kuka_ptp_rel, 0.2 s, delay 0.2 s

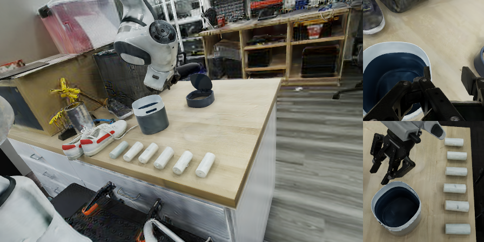R joints -45 20 50 -130 80 162 55, 613 98 161, 49 56 -67, 76 -65 1, 46. Camera -21 -418 433, 71 52 -48, 48 -85 -22

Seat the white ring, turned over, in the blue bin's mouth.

PTP_REL {A1 -0.07, A2 -1.06, A3 -0.63, A4 -0.08, A5 -0.16, A6 -1.24, A7 0.37}
GRIP(87.6)
